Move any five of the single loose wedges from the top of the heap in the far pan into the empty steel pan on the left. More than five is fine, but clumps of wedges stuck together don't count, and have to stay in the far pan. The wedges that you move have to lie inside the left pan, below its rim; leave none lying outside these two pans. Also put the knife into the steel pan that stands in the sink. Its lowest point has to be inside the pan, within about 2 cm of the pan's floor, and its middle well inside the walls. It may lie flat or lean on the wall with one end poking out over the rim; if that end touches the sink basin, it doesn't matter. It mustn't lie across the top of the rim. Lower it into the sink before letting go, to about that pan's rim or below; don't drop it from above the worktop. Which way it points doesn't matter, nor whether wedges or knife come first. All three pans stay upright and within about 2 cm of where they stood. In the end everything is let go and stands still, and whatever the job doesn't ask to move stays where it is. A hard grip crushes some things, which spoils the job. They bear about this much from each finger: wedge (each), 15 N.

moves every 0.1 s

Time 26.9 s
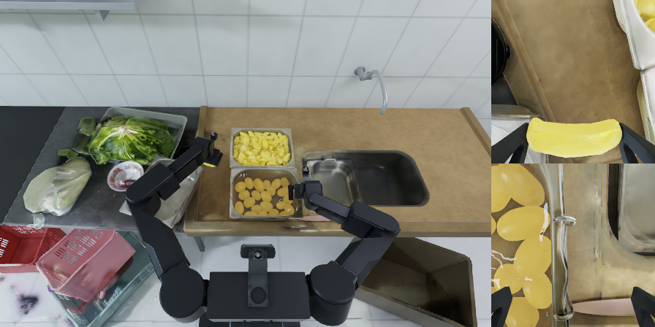C556 R567770389501595531600499500100e627723335 L458755423506598517595500468074e409699352

L440503471
L439504471
L438509472e461493461
L439514472e465495461
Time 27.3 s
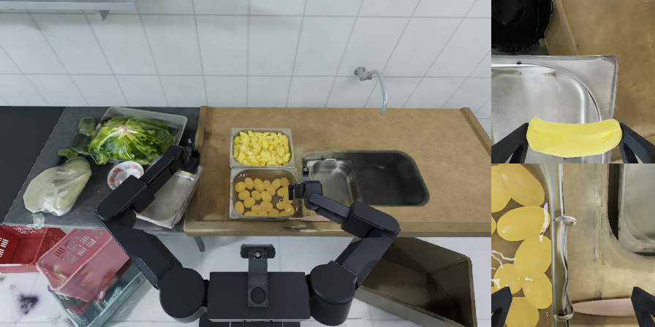C556 R567770389501595531600499500100e627723335 L434756412507598517594499467074e392698337

L443530475
L450542479
L465563482497500502500
L472577484496499503500
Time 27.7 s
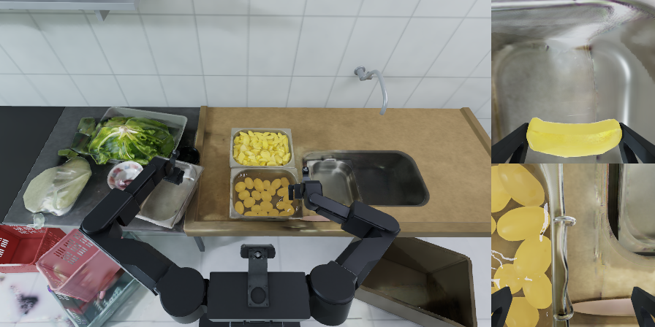C556 R567770389501595531600499500100e627723335 L419769407508598520594499466074e384701328

L482565488496499503500
L486549491496499503500
L493530496
L496521497
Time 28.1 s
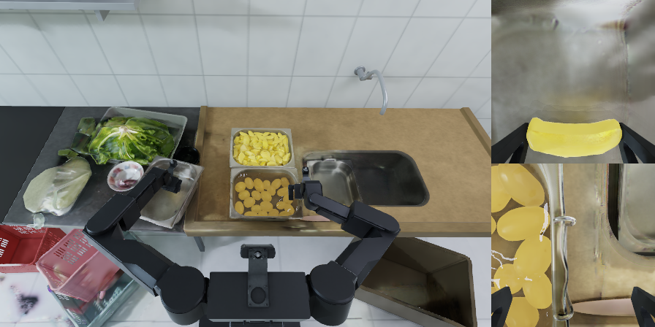C556 R567770389501595531600499500100e627723335 L413782405507598519595499469074e384706328

L502515497498502501513
L504513497498502501513e502509503
L503513497498502502509
L504513497
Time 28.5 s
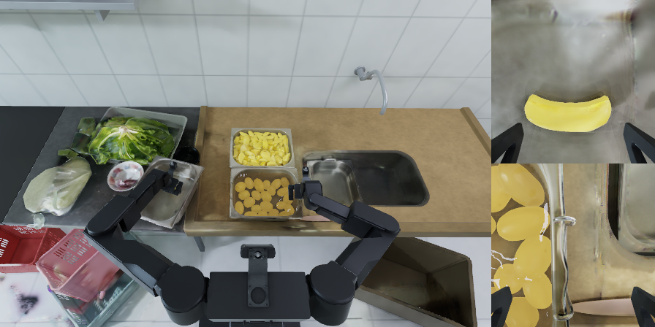C556 R567770389501595531600499500100e627723335 L413785404506598518595500468086e384707328

L504508500
L504508500
L505508499
L504506499
